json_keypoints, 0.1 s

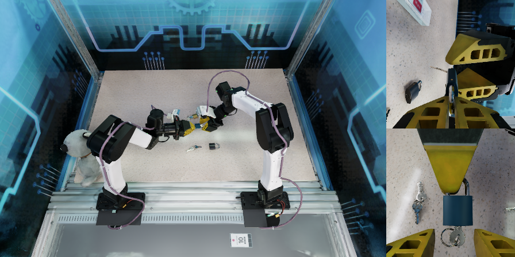R 325 -51 94, -17 68 -71, 97 23 -2, 32. L 308 -1 102, 20 -95 -22, 7 -21 97, 4. Camera -190 -7 946, 51 0 -86, -1 -100 -1
{"right": {"points": [345.7, -133.1, 179.4, 299.7, -57.4, 94.5, 349.8, -45.4, 93.6]}, "left": {"points": [283.6, 113.0, 129.3, 308.5, -4.0, 113.9, 306.8, 1.0, 91.0]}}

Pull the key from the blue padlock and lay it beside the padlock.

{"right": {"points": [353.4, -132.9, 179.7, 306.8, -57.4, 94.7, 357.9, -45.2, 93.8]}, "left": {"points": [283.7, 113.0, 129.2, 308.5, -3.6, 112.1, 307.1, 0.7, 92.6]}}
